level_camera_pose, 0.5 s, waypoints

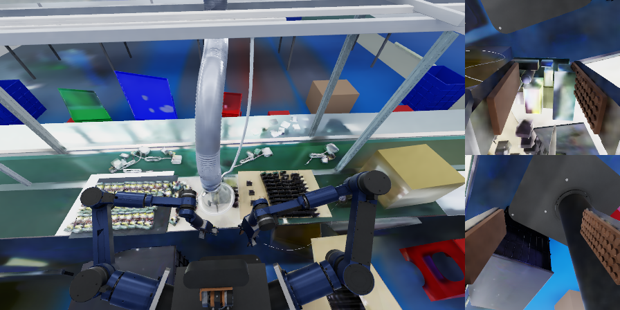R 48 1010 292, -16 98 -11, 54 -1 -84, 60. L -137 1040 339, 19 98 10, -95 16 28, 42. Camera 1189, -1 76 65, 100 2 0
R512753323484598489554499416060 L466760335519598510405516528042

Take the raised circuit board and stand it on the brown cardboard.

R512753323484598489554500416061 L493761320518598510436503577036
